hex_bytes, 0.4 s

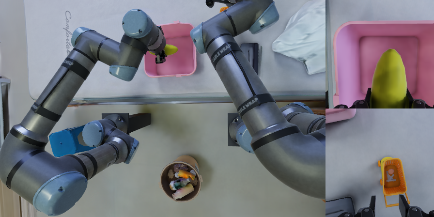R 66 843 346, 2 100 8, 16 -8 98, 36. L -207 823 201, 0 100 0, -5 0 100, 46. Camera 1535, -25 97 -5, 97 25 0

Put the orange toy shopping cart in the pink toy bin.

80080080080080080096F7D780ADA0800800800ED8
